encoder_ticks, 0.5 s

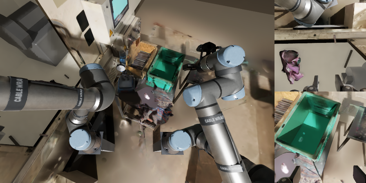R joints -72 -53 -111 -77 81 16, 374 -370 432, 49 -1 -87, -3 -100 0, 87. L joints 30 -55 -72 -135 80 230, 93 501 589, 8 21 -97, -94 35 0, 32. Camera -83 -41 1017, 46 0 -89, 1 -100 0
1224,1441,780,1167,2974,2235,87,2394,1427,1230,509,2958,4660,32

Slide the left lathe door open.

1224,1441,780,1167,2974,2235,87,2904,1326,1405,326,2922,5179,32
